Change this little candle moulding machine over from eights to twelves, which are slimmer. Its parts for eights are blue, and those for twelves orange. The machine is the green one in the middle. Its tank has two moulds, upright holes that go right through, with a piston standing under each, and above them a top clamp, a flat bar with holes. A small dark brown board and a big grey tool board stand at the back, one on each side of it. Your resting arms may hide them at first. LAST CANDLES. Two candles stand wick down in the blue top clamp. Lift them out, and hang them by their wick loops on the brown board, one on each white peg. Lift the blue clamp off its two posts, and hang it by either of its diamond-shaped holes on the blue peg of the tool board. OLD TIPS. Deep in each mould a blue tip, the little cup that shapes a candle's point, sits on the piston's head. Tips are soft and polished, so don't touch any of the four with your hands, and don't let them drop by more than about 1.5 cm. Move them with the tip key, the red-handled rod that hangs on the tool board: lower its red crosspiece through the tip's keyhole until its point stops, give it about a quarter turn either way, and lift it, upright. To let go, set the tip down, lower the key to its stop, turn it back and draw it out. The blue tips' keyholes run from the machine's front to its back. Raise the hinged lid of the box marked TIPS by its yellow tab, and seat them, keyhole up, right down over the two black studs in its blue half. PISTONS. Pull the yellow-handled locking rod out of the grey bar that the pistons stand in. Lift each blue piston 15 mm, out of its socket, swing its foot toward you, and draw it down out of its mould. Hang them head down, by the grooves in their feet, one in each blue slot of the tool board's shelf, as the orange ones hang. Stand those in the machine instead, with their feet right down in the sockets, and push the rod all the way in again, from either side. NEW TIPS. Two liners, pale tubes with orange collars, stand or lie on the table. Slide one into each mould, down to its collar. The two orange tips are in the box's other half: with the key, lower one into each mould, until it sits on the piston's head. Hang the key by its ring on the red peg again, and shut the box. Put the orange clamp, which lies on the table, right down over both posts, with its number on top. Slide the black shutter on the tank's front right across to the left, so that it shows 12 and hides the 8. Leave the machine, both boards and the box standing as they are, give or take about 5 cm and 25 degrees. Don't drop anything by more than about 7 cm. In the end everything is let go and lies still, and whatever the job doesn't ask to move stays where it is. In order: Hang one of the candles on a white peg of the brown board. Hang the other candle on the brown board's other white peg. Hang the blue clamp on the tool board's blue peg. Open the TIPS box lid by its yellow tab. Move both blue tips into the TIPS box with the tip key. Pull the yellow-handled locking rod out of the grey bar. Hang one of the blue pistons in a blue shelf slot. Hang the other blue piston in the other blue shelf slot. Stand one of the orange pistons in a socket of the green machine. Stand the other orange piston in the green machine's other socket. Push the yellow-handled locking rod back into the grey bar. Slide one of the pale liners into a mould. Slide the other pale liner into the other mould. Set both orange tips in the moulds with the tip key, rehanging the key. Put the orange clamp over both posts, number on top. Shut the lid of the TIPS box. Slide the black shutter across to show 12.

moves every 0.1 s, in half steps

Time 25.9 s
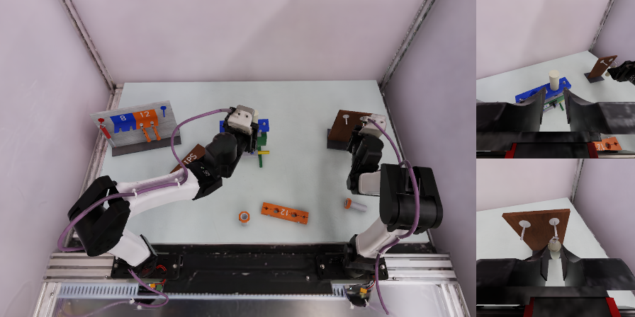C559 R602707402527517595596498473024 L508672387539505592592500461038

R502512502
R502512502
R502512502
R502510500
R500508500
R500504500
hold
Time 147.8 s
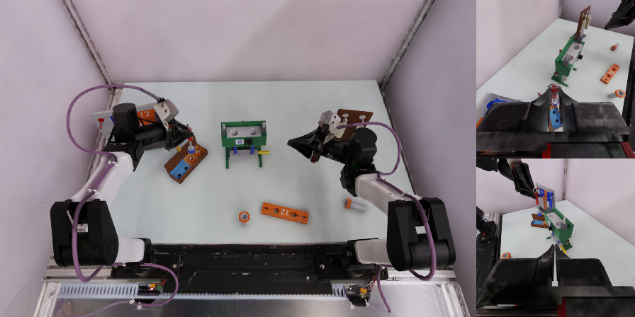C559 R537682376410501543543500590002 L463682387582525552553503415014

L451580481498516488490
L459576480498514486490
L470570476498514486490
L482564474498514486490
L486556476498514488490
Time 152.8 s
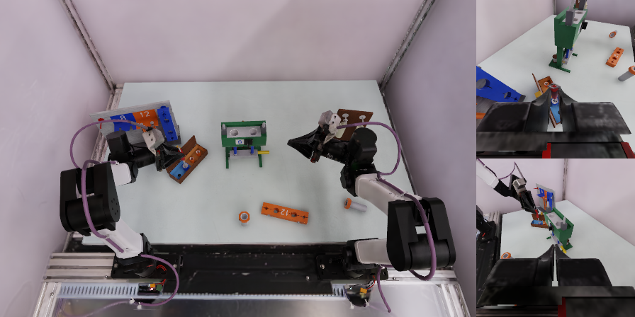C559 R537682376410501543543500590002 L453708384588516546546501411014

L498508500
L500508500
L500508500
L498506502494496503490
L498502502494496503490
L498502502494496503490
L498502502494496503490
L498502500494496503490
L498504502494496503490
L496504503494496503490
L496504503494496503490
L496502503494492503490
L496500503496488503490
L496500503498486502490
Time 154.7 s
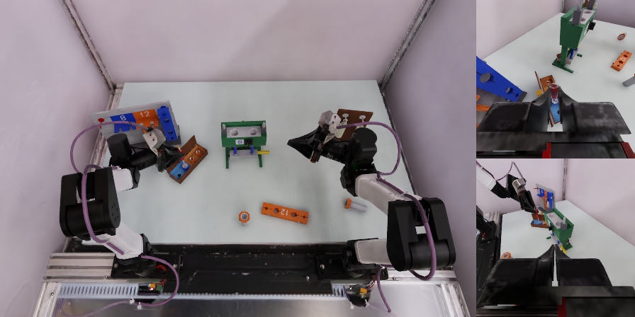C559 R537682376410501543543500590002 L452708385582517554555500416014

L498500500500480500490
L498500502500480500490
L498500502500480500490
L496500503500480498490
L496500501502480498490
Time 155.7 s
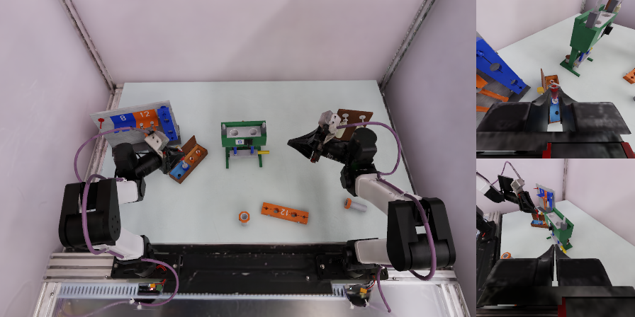C559 R537682376410501543543500590002 L452708385569518570571500430014

L498500500502480498490
L498500500502480498490
L498500500502482498490
L498500500502482500490
L498500498502482500490
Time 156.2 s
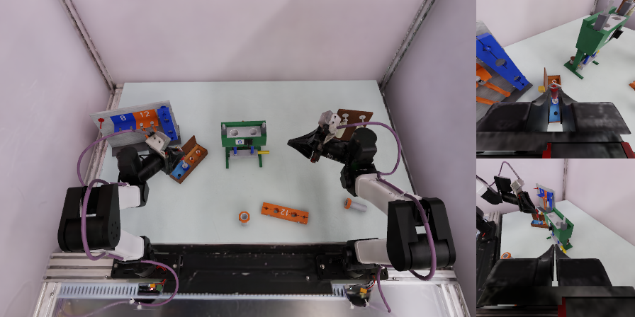C559 R537682376410501543543500590002 L452708385562518576578499437014

L498500498502482500490
L498500498502482500490
L498500498502482498490
L498500498502482498490
L498500498502482498490
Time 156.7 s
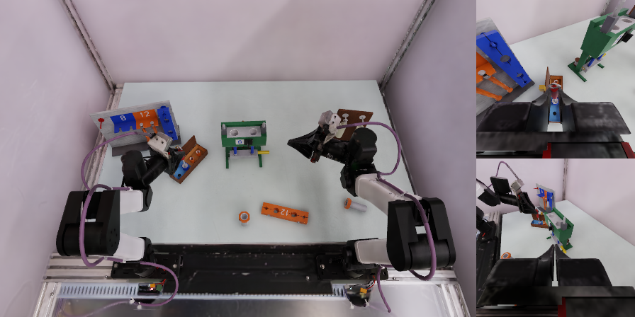C559 R537682376410501543543500590002 L452708386553518583584499446014

L498500498502486498490
L497500496502492500490
L497500496
L499500496
L499500496
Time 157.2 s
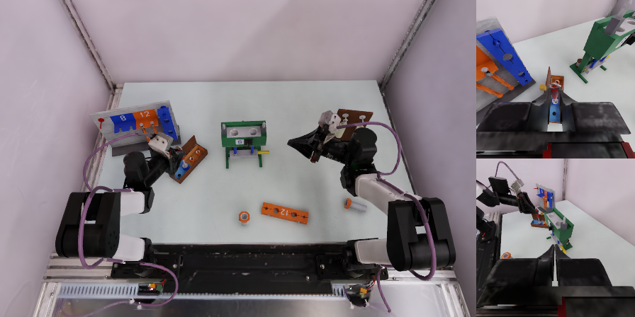C559 R537682376410501543543500590002 L452708386549518585587499450014

L499500496
hold
hold
hold
hold
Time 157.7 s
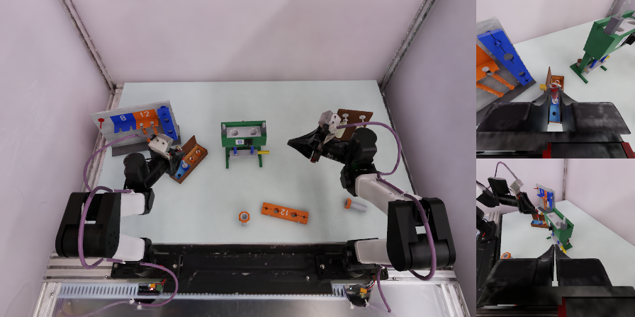C559 R537682376410501543543500590002 L452708386549517586587500451014

L500500498500496500490
L500500498500492500490
L498500500500486498490
L498500502500484498490
L498500502500482498490
L498500502500482498490
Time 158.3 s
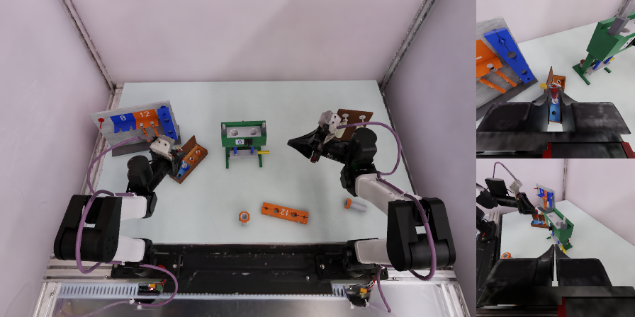C559 R537682376410501543543500590002 L451708385542517589591501458014

L498500502497482496490
L496500503497482496490
L496500503497482496490
L496500503499482496490
L496500503499482496490
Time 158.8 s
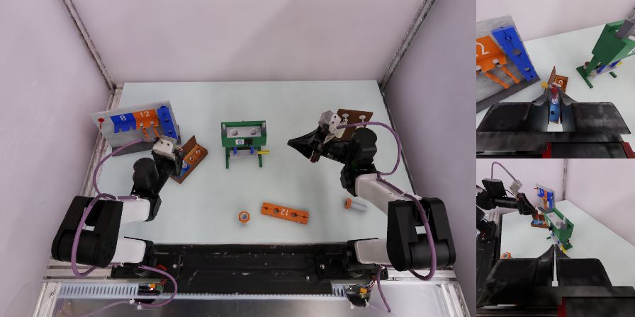C559 R537682376410501543543500590002 L451708385532517593594501467014

L496500503499482496490
L496500503499482496490
L496500503497482496490
L496500503499482496490
L496500503499482496490
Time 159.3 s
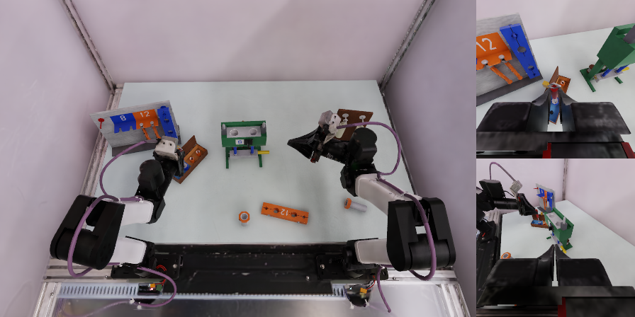C559 R537682376410501543543500590002 L451708385523517596597501476014

L496500503499482496490
L496500503499482496490
L496500503499482496490
L498500502499482496490
L499500504499482496490
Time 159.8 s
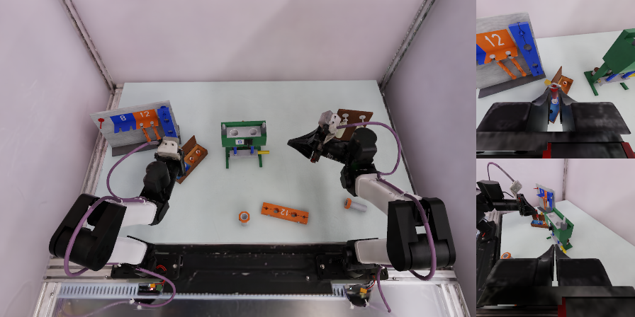C559 R537682376410501543543500590002 L450708385512517598599501488014

L501500504499484496490
L501500506499484496490
L501500508499484496490
L501500508499482496490
L501500510497482496490
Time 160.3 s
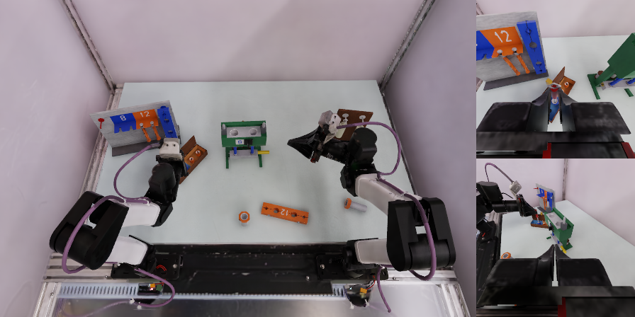C559 R537682376410501543543500590002 L450708384502516599600500498014

L501500510497482496490
L501500510498484498490
L503500510498484498490
L504500512498484498490
L504500512498482498490
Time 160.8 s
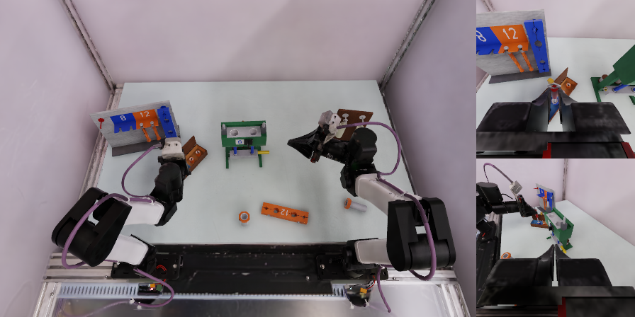C559 R537682376410501543543500590002 L449708384492516598600500508014

L504500512498482498490
L504500512498482498490
L503500510498482498490
L503500510498482498490
L503500510500484498490
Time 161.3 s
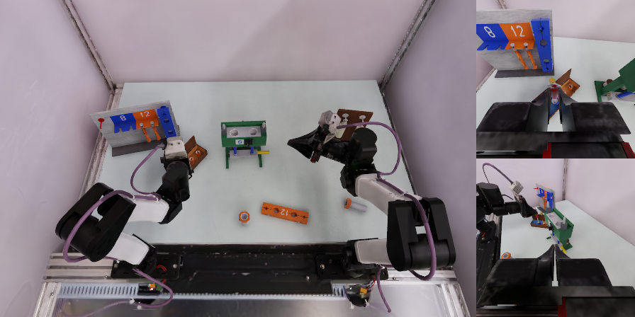C559 R537682376410501543543500590002 L449708384482517597598500518014

L503500510500488498490
L503500510500492498490
L506500511
L506500511
L508500511
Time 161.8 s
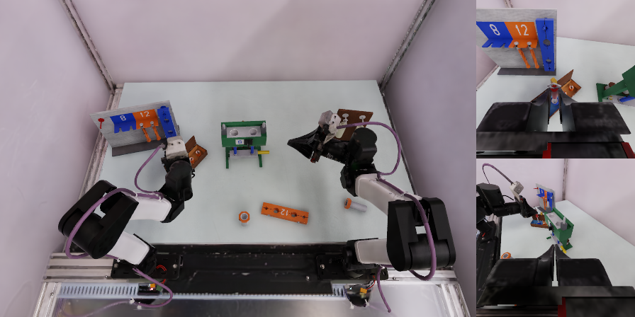C559 R537682376410501543543500590002 L449708384476517596597500524014

L508498511
L509498509
L509498507
L511498504500506498490
L509498505499506496490
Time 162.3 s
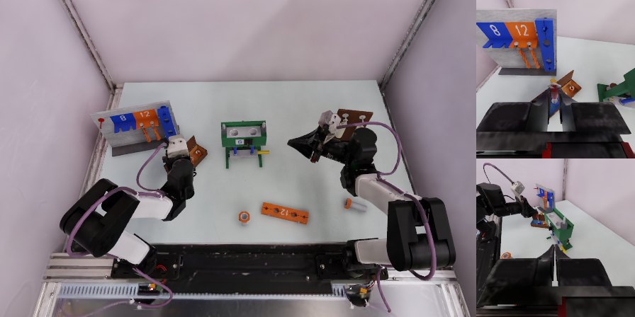C559 R537682376410501543543500590002 L449708385475517595597501525014

L510498502500506498490
L509498503502506498490
L507498503
L507498503501504496490
L507498503501504496490
L507498503
L506498501
L506498501
L506498501
L506498501
L506498501
L508498501
L508498501
L508496499
L508496499
L508496499
L508496499
L508496499
L506496499
L506496499
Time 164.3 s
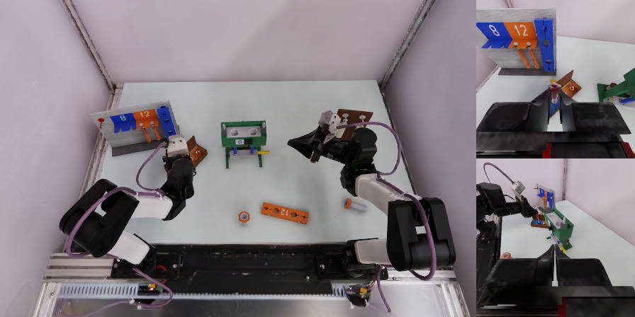C559 R537682376410501543543500590002 L449708385475518595597501525014

L504496499
L504496499
L502496500
L502496500
L502496500
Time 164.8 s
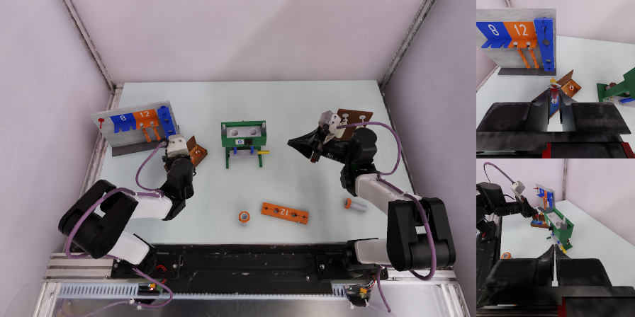C559 R537682376410501543543500590002 L449708385476518595597501524014

L502496500
L502496500
L502496500
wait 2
L504496499
L504496499
L504496499
L506496499
L504496499
L504498499
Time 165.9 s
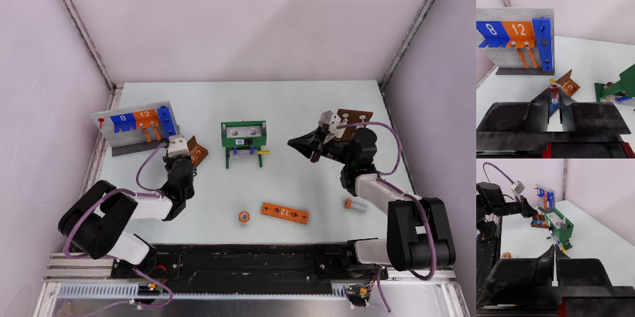C559 R537682376410501543543500590002 L451708385478518596597499523014

hold
L492498501
L490498501501496504490
L490498501501496504490
L490498501501496504490
L490498501501496504490
L490498501501496504490
L490498501501496504490
L492498501
L492498501
L494498503
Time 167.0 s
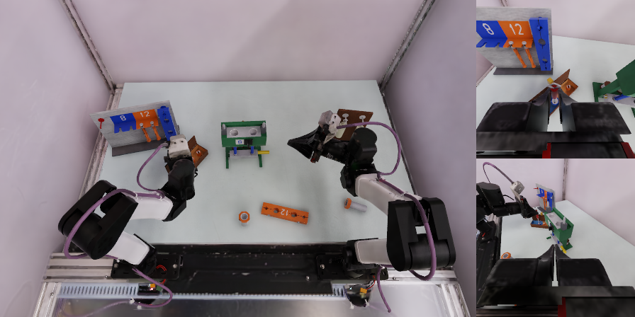C559 R537682376410501543543500590002 L451708385479518596598499522014

L494498503
L498498500
hold
hold
hold
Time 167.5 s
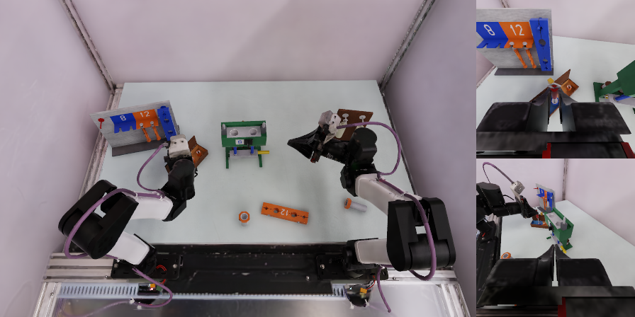C559 R537682376410501543543500590002 L451708385478518596597500522014

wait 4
L500500500500502500490
L498500500500506500490
L500500500500510500490
L502500500500514500490
L502502498500516500490
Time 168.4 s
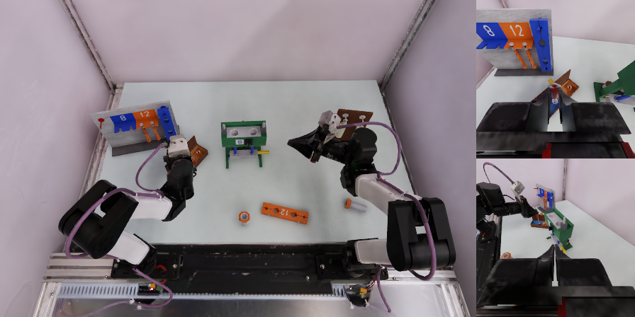C559 R537682376410501543543500590002 L451708385480517596598500521014

L504500497500518500490
L503500495500518502490
L503498495500518502490
L503498495500518502490
L501498496500518500490
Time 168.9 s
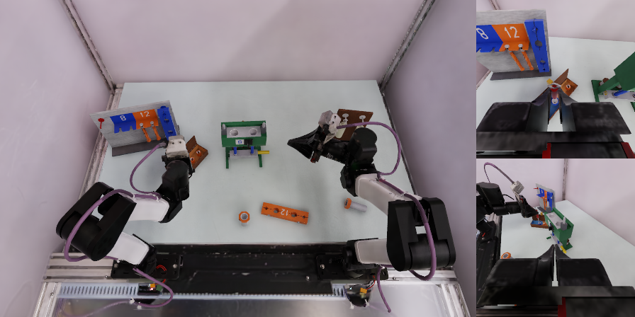C559 R537682376410501543543500590002 L451708385487517598599500513014

L501498496500518500490
L501498496500518502490
L503498495500514502490
L503498495500512502490
L501498496500508502490
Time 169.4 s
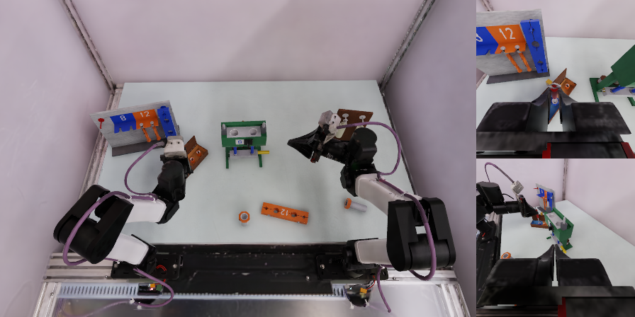C559 R537682376410501543543500590002 L451708385492517598600500508014

L499498496500506502490
L499498496
L499498496
hold
hold
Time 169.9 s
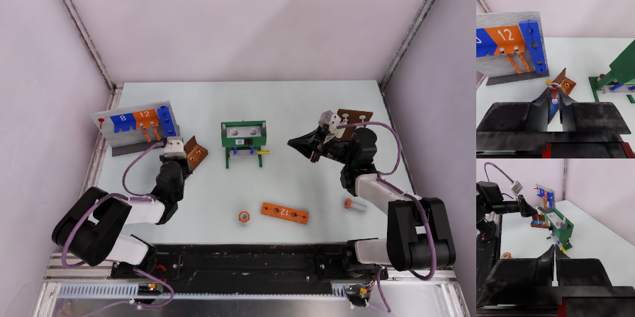C559 R537682376410501543543500590002 L451708385495517598600500505014

hold
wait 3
L498500500
L500498500
hold
hold
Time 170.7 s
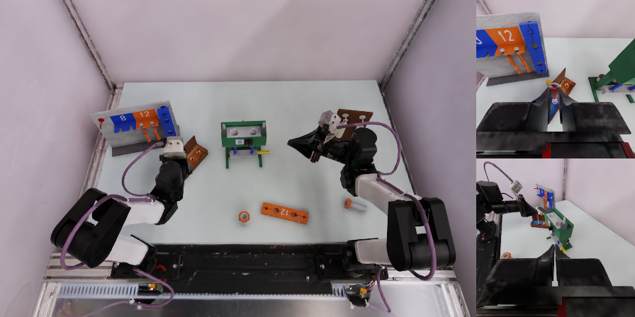C559 R537682376410501543543500590002 L451707385495517598600500505014

hold
L502498500
L502494500
L502492500
L502488502
L503488504
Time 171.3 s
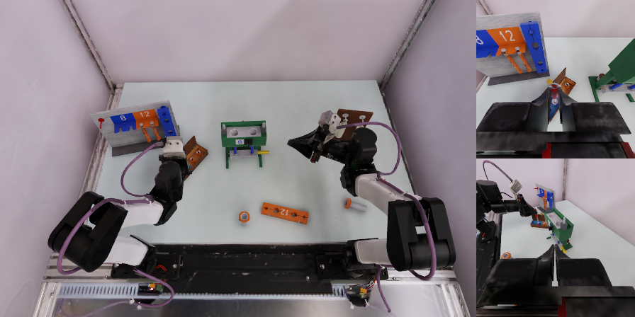C559 R537682376410501543543500590002 L451707384495518598600501505014

L505486505
L505486505
L505486507
L505488507
L507486509
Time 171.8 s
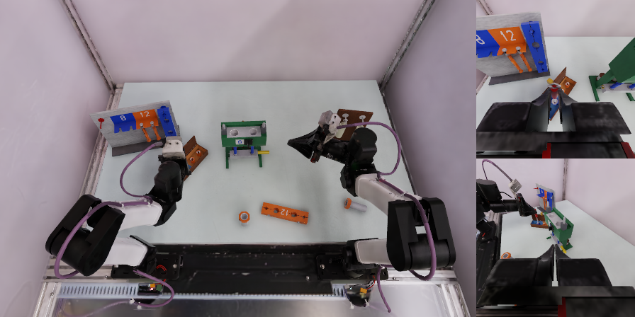C559 R537682376410501543543500590002 L450706384495518598600501504014

L507486509
L505486509
L505486509
L505488507
L505488505
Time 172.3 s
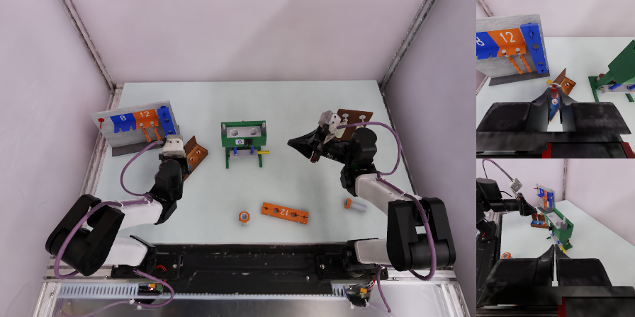C559 R537682376410501543543500590002 L451706384495518598600501505014

L503492504
L498496502
L498496502
hold
hold
hold
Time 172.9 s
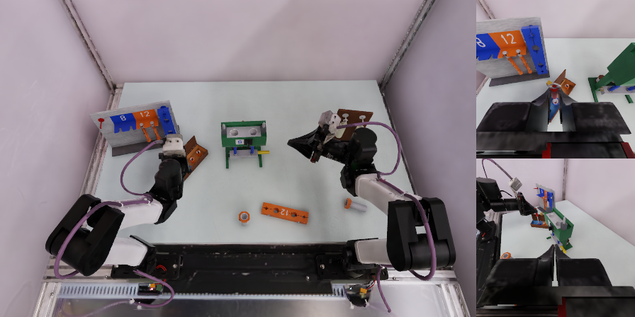C559 R537682376410501543543500590002 L451705385495518598600501505014

hold
hold
hold
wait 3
L500492498
L500482498
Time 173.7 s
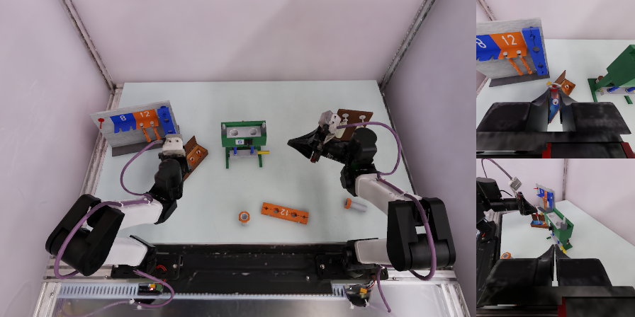C559 R537682376410501543543500590002 L451704385495517598600501505014

L500466498500500498490
L500452498
L510438497
L521434493
L553430488490500503490
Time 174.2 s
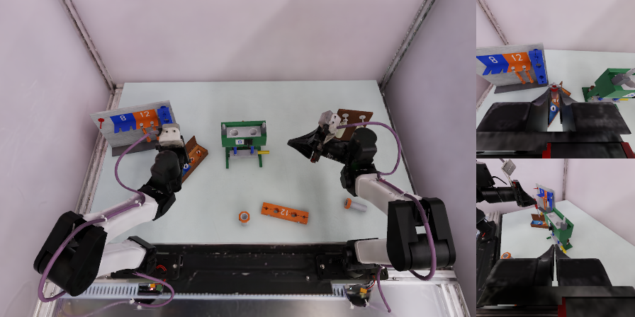C559 R537682376410501543543500590002 L453689387495511599600498505014

L582432482488502504490
L598434477486500504490
L594438478485496506490
L586444481483490509490
L584448483483490511490
